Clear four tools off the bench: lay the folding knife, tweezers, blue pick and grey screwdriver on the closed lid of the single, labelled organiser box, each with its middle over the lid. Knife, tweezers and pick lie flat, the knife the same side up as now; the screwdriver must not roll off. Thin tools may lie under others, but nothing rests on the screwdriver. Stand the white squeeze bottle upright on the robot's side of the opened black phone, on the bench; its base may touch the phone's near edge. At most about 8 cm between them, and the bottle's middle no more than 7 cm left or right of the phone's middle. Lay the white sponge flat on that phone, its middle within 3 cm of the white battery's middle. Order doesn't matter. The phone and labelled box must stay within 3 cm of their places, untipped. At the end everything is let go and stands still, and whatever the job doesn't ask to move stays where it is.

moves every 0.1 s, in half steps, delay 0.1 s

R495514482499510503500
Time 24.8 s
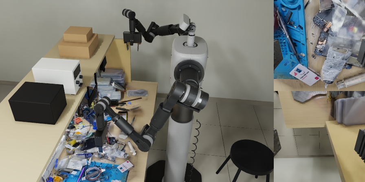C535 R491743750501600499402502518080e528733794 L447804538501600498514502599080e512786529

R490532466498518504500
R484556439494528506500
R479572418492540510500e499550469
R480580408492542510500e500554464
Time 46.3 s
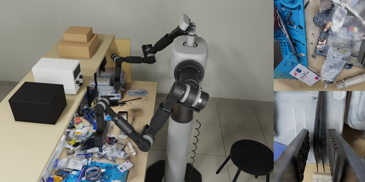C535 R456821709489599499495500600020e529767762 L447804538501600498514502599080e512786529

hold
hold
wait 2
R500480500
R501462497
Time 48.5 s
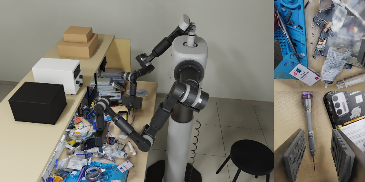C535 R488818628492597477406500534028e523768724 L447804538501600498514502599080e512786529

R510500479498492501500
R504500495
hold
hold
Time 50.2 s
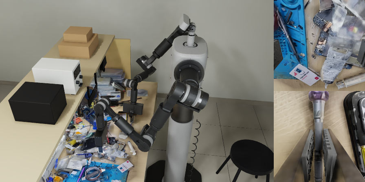C535 R490829624493597476404500528008e526771721 L447804538501600498514502599080e512786529

R502500499500500500492
R500500500500500500492
R500500500500500500492
R500482500
R500464500500502500492
R492430510498522501492
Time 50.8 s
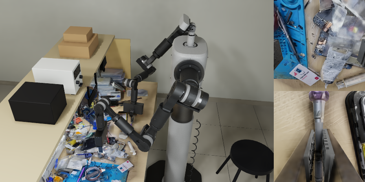C535 R491828625494597477404500528008e525770722 L447804538501600498514502599080e512786529

R485404522499540503492
R463436560499544503492
R446474596498544501492
R440496616500544500492
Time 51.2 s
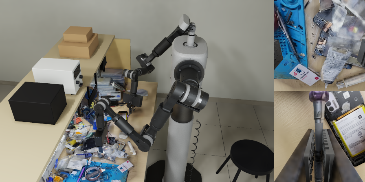C535 R484813637486597480418500558008e524769728 L447804538501600498514502599080e512786529

R440502616500544500492
R441504618500544500492
R441504618503542501492
R441504618503542501492
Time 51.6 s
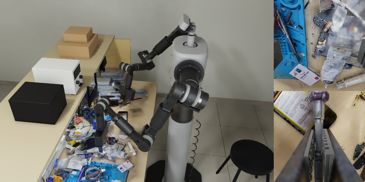C535 R472813661480597486441500581008e526770743 L447804538501600498514502599080e512786529

R440504616500544500492
R441504618500544500492
R443502617500544500492
R447502612500542500492
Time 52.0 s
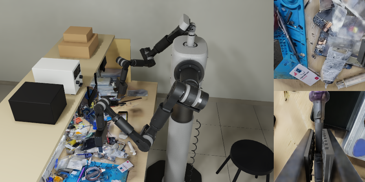C535 R459813685476597492471500596008e528769754 L447804538501600498514502599080e512786529

R448504606500538500492
R462520577500528500492
R476534551502518499492
R492532524502508499492
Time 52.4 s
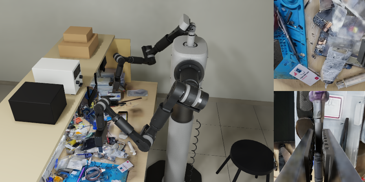C535 R451817702475597498492500600008e530769759 L447804538501600498514502599080e512786529

R497524507e510514493
R500512500
R502504499
hold
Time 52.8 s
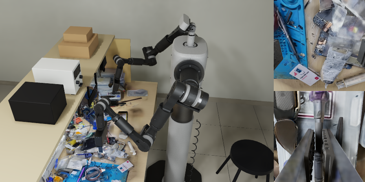C535 R450820704475597499494499600008e531771759 L447804538501600498514502599080e512786529

hold
R500500500500500500514 L508502512500510500500
R500500500500500500508 L514504524500520500500
R500484500 L523506542500536500500
R502468499 L532508556500550500500
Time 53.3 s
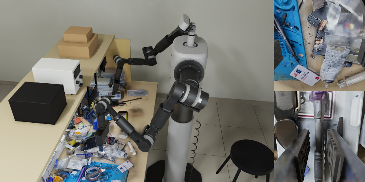C535 R451820703476597499494499600017e531770760 L449805543500600498530502595080e514787529

R518442502499500510500 L536510562500554500500
R534422504497500521500 L539510566499556498500e517512515
R540432510499500524540 L539508566499556498500e515510519
R543450510501500523540 L539510570502556499500
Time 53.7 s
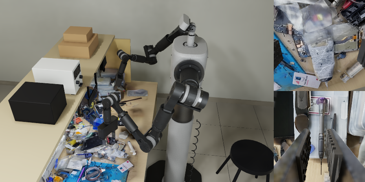C535 R456805703464593498494500600033e534770765 L457807557500600498567502574080e516789530

R533468507499500517540 L538510568502556499500
R523480506499500510526 L539510566502556499500
R511492505499500503511e500482526 L539510566500556500500
Re491478523 L540510572502556499500
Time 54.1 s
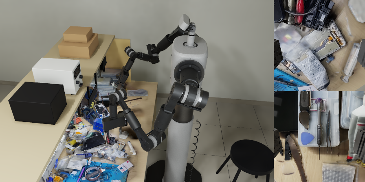C535 R461800704456590497494501600078e538771770 L464808569500600498590501543080e519790533

R498498504 L538516568502556499500
L535524561500556500500
L531532551500554500500
Re493482514 L526538543499552498500
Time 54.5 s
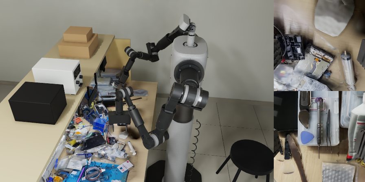C535 R461800704456590497494500600079e537768773 L472812584499600500600501501080e521792537

Re490478518 L520538530499542498500
R498498504 L514536522500534500500
L510526512500524500500
L507518507499514498500
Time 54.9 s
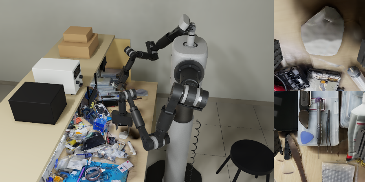C535 R461800704456590497494500600079e536766774 L476820591500600500595501469080e521792533

Re493482514 L502508503499506498500
Re493482514
hold
hold
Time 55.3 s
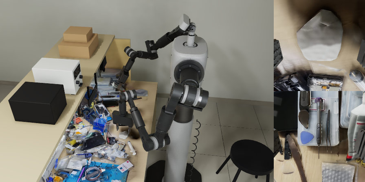C535 R461800704456590497494500600079e535764775 L476821592501600500594500466080e521792533

hold
hold
hold
hold
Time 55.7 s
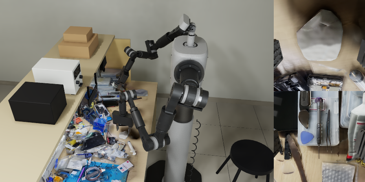C535 R461800704456590497494500600079e535764776 L476821592501600500594499466080e521792532

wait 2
L500512500498502501500
L501526502500504500500
L502536499
L501542497
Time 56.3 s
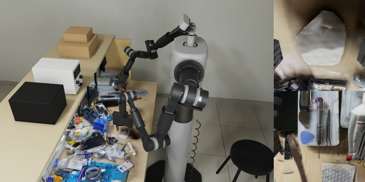C535 R461800704456590497494500600079e535764776 L476825592500600500593500464080e521792531

L502532499
L502518499
L502508499
hold
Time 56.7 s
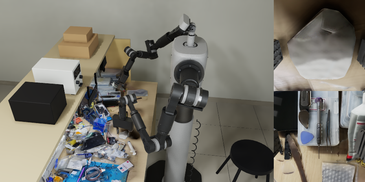C535 R461800704456590497494500600079e535764776 L476830592501600500593499465080e523793530

hold
hold
hold
L500500500501500502473
L498500501501500502473
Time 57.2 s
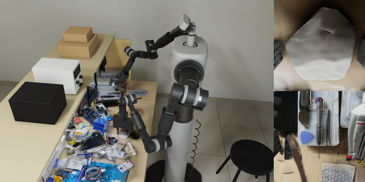C535 R461800704456590497494500600079e535764776 L476831592501600500594500465073e523793530

L500500500498500501489
L500500500498500501491
L500500500500500500491
L500500500500500500491
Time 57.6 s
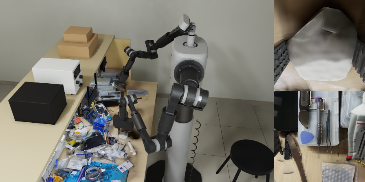C535 R461800704456590497494500600079e535764776 L476831592500600500593500464063e523793530

L500482500
L500466500
L496452534
L492444565
L488466599503498501490
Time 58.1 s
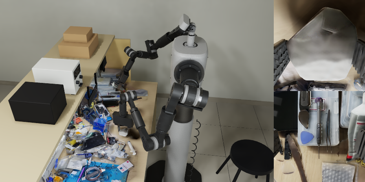C535 R461800704456590497494500600079e535764776 L476823595500600499594499465063e520792535

L488490620
L492498625
L492498625
L493498617
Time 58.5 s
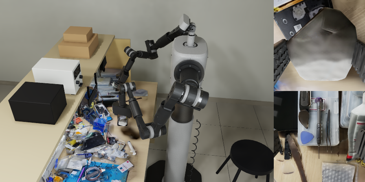C535 R461800704456590497494500600079e535764776 L474822623501600500594499466062e515785555

L494498611500498500490e470450575
L496518577e475464543
L491534542
L498532516
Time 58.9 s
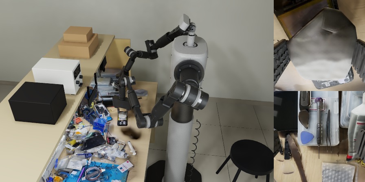C535 R461800704456590497494500600079e535764776 L473824639500600500594500467062e511779566

L502520503
L500510500
L501504497e492498496
hold
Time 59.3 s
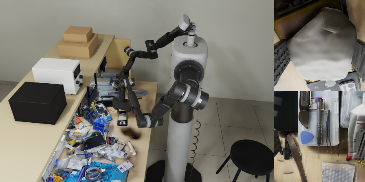C535 R461800704456590497494500600079e535764776 L473828641501600500594499467062e511778567

hold
hold
hold
L500500500500500500514
